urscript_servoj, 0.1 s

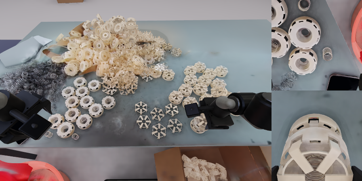R joints -28 66 -46 -115 -21 33 -68, 403 -278 69, -1 1 -100, 100 -1 -1, 62. L joints -65 80 -76 -113 -13 -2 -63, 360 293 183, 0 0 -100, -88 47 0, 78. Camera 228 0 538, 57 -1 -82, -2 -100 0
servoj([-0.4840, 1.1544, -0.8019, -2.0105, -0.3689, 0.5747, -1.1787]) # right
rq_move(79) # right
servoj([-1.1332, 1.3955, -1.3310, -1.9715, -0.2351, -0.0420, -1.0983]) # left
rq_move(35) # left

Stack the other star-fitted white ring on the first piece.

servoj([-0.4747, 1.1443, -0.8061, -2.0015, -0.3822, 0.5716, -1.1687]) # right
rq_move(96) # right
rq_move(32) # left
